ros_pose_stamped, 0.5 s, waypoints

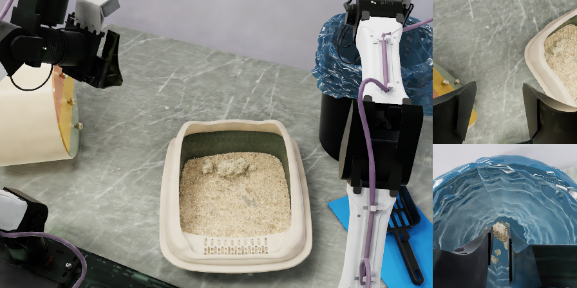R 584 -220 254, 81 -23 -54, -27 -96 1, 20. L 274 248 276, 78 -21 -59, -25 -97 1, 60. Camera -368 -250 903, 63 27 -73, 38 -92 -2
right_pose: {position: {x: 0.5842, y: -0.2205, z: 0.2541}, orientation: {x: 0.871, y: -0.117, z: 0.473, w: 0.068}}
right_gripper: {position: 0.0195}
left_pose: {position: {x: 0.2739, y: 0.2478, z: 0.2756}, orientation: {x: 0.886, y: -0.111, z: 0.446, w: 0.061}}
left_gripper: {position: 0.0596}

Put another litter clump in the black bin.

right_pose: {position: {x: 0.5845, y: -0.2205, z: 0.2483}, orientation: {x: 0.874, y: -0.115, z: 0.467, w: 0.071}}
right_gripper: {position: 0.0591}
left_pose: {position: {x: 0.2740, y: 0.2476, z: 0.2753}, orientation: {x: 0.886, y: -0.111, z: 0.446, w: 0.060}}
